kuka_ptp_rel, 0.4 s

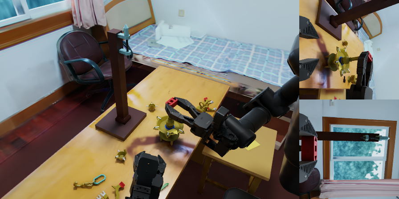R joints -21 -24 70 -113 -12 5 -80, 451 -29 211, 98 -13 17, -13 -99 0, 50. L joints -70 93 -100 -114 51 -19 -28, 397 209 163, 44 -82 -38, -90 -39 -19, 43. Camera 149 592 760, 43 -66 -61, -84 -55 0

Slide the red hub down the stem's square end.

R: PTP_REL {A1 5.17, A2 2.41, A3 -3.23, A4 6.67, A5 4.66, A6 -5.64, A7 3.96}
R: GRIP(46.5)
L: GRIP(43.3)
